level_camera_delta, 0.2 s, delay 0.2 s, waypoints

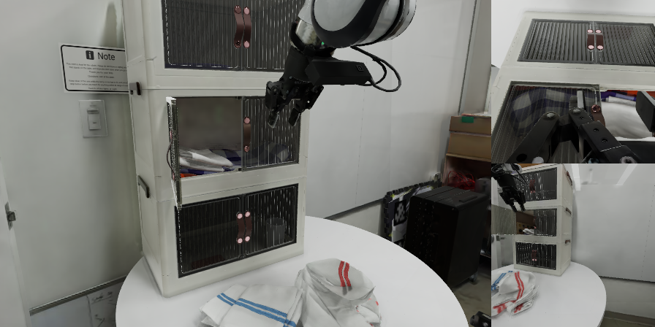R 82 64 684, -23 87 44, -86 3 -51, 54. Camera 524, 0 23 97, 100 0 0

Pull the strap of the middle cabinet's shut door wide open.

R450500528507503507498
